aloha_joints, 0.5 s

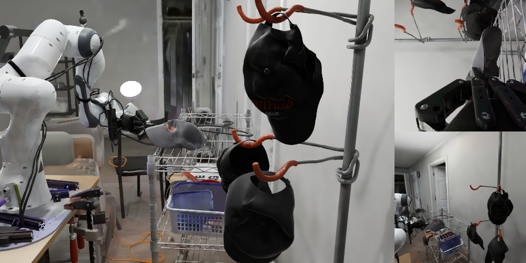R joints 73 48 7 -100 -68 68 64, 337 407 74, 74 -67 6, 6 -2 -100, 8. Camera 575 -1095 417, -3 97 -23, 100 4 0
[1.275, 0.829, 0.130, -1.741, -1.187, 1.178, 1.116, 0.10]

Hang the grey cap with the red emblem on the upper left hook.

[1.266, 0.708, 0.136, -1.846, -1.194, 1.181, 1.073, 0.00]
